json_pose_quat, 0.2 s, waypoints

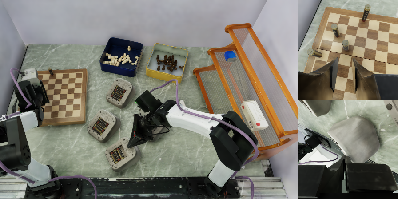R 158 18 82, -11 58 -81, -11 -82 -57, 0. L 390 417 74, 85 25 -45, 28 -96 -1, 29. Camera -171 -6 968, 51 -5 -86, -2 -100 5
{"right": {"position": [0.158, 0.018, 0.082], "rotation": [0.300, -0.951, 0.037, 0.068], "gripper": 0.000}, "left": {"position": [0.390, 0.417, 0.074], "rotation": [0.078, -0.845, -0.116, -0.516], "gripper": 0.029}}

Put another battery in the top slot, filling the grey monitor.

{"right": {"position": [0.155, -0.004, 0.062], "rotation": [0.277, -0.958, 0.041, 0.068]}, "left": {"position": [0.408, 0.421, 0.101], "rotation": [0.080, -0.817, -0.115, -0.559], "gripper": 0.030}}
